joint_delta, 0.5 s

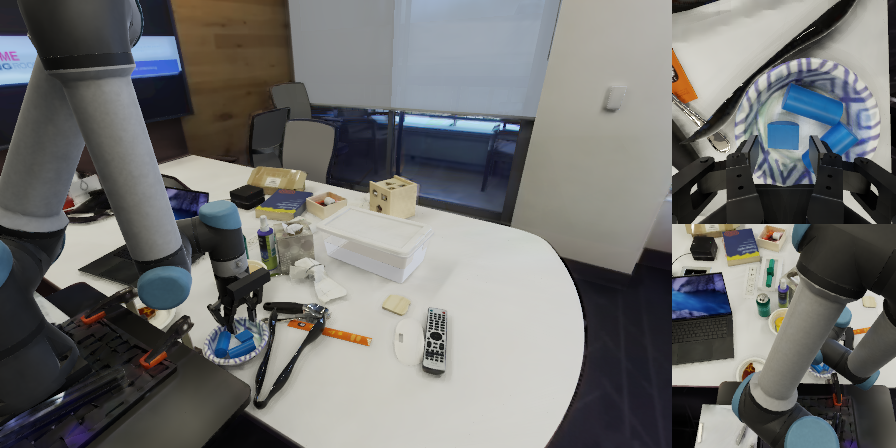R joints -218 -57 145 -178 -90 62, 352 -106 69, 0 0 -100, -98 18 0, 45. Camera -52 -639 641, 75 48 -45, 52 -85 -4

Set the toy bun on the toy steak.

R652364380804470858500
